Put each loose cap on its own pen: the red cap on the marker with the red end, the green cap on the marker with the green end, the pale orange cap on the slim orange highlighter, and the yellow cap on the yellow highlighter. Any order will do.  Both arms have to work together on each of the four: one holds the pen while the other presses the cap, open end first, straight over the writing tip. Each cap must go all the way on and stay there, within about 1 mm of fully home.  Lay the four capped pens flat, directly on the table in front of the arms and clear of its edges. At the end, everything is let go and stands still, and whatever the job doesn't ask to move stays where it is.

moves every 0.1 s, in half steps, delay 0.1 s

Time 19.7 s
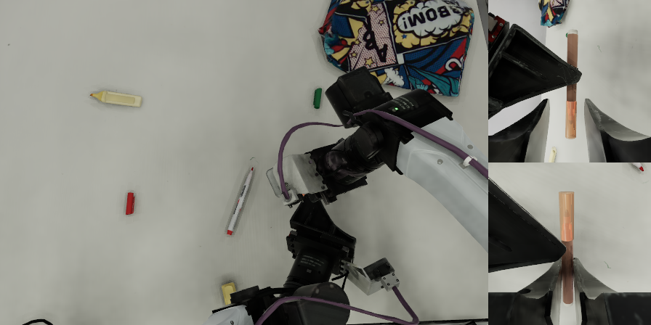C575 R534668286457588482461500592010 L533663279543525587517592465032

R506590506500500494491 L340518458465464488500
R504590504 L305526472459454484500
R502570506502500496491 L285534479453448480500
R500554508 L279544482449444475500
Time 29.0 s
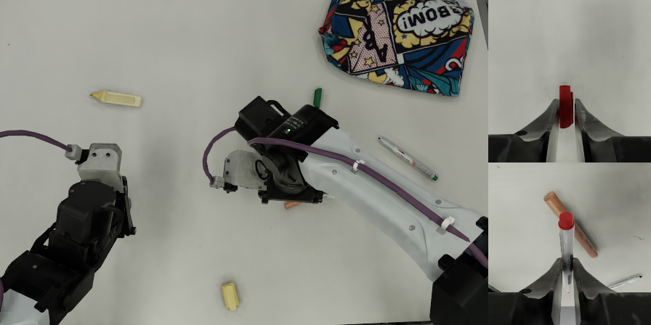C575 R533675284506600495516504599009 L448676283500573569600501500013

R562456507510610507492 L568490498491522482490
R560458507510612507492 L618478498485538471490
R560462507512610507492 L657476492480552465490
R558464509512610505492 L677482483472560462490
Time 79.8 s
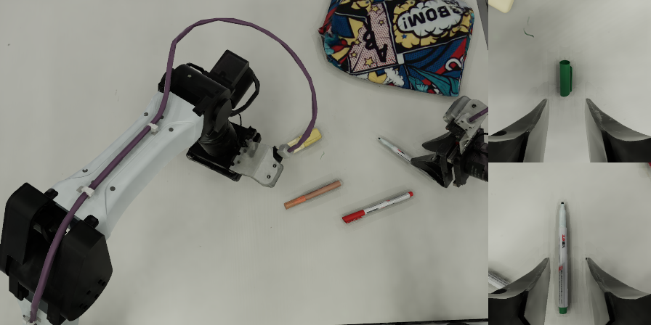C575 R582679304436557551563503577034 L491680302521597487453499412033

R493530510502502494500 L512534501
R499518510504502494500 L508520504
R498512508502500494500 L506512502
R496510504 L504508500
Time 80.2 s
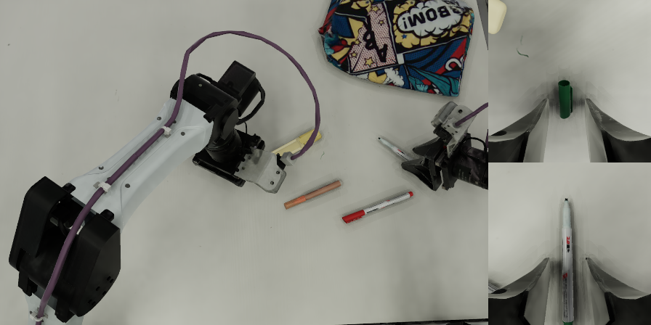C575 R581684304436558551564504577034 L493685302521597486452498412033

R496510502 L502508500
R496508502 L502506498
R496508502 L502506498
R496508502 L502504498
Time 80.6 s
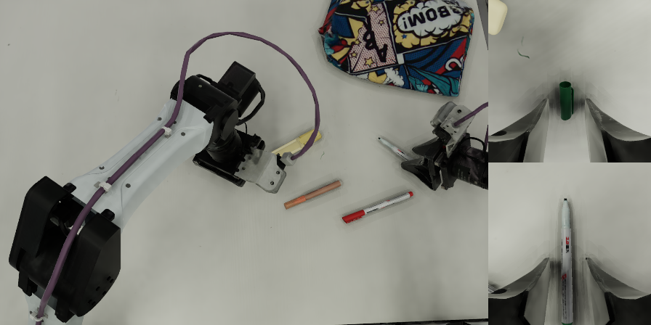C575 R581684305436558551564503577034 L493686302521597487452499412033

R498506500
R502504500
hold
hold
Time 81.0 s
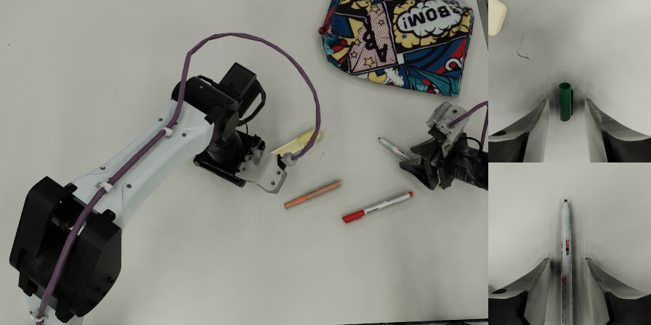C575 R580685305437559551564502577034 L493686302521597487453498412033

hold
hold
R500502498500500500466 L502502500500500500466
R500502498500500500466 L502502500500500498466
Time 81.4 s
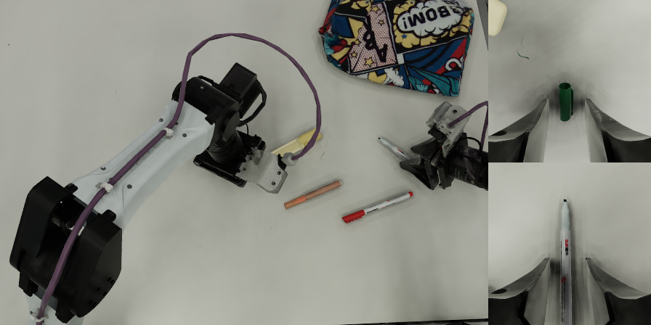C575 R580685305437559551564501577029 L493686302521597488453499412028

R500502498500500500477 L500502498498500500477
R498502496498500502492 L498502498498502500488
R498502496498500502492 L498502498498500500488
R498502496498500500492 L498502498498500500488
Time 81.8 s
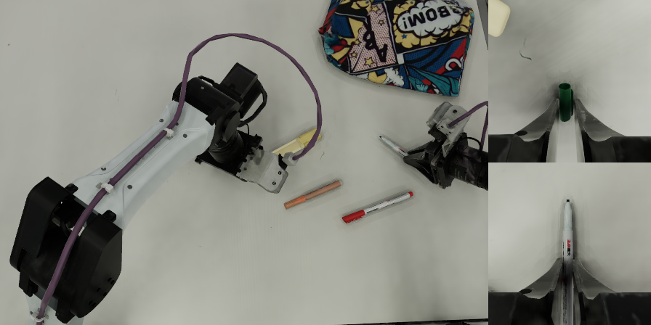C575 R580685305437559551564501577009 L493686302521597488453499412013

R497494490494500502492 L494492492496500502490
R495486484490502503492 L491482485494502504490
R485456485487506509492 L489456487494504502490
R475428489485510513492 L487430489496508502490
R437408489483514521492 L473414485500514500490
R400394493485516527492 L462402490506520496490
R366396487480516535492 L447400483508524494490
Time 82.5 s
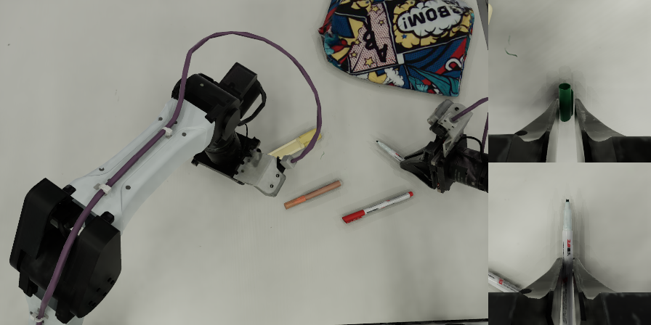C575 R575679302435559548566512574009 L491684299518597483450494413013

R353412474474518543492 L433398474508528492490
R350428466468520546492 L419410470508528492490
R352434466467520550492 L416426466506530494490
R347434468469518552492 L426442462506526494490
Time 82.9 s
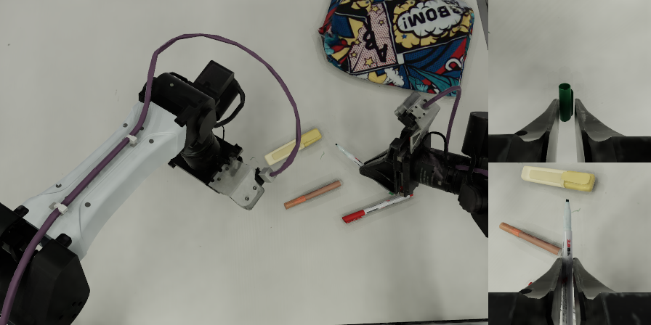C575 R552670295427554542564535568009 L482675295517597483441496419013

R345432470471516555492 L440452461504520496490
R343434468469514558492 L470460462506514496490
R344434466469510562492 L496462466506510496490
R346442460463508564492 L507464474506508496490
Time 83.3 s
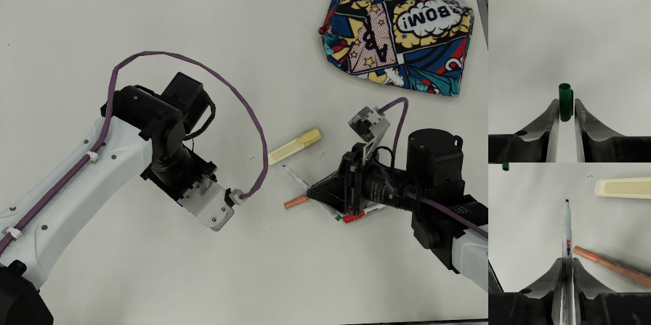C575 R528667284417545532555563555009 L474672288516597480435495424013

R346450454459502564492 L515466485508506494490
R360470449455498556492 L512466493508504494490
R374480449457496548492 L506466500508502494490
R405476477474498535492 L502464504508500494490
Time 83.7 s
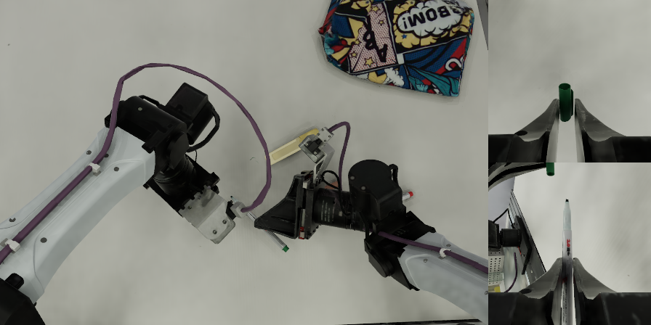C575 R506670271408534518538586533009 L475672284515597479432495426013

R430470502491502526492 L502464506508500494490
R455454526505504520492 L502464506508500494490
R464446538515506519492 L502464506508500494490
R468446538517504517492 L502468504508500494490
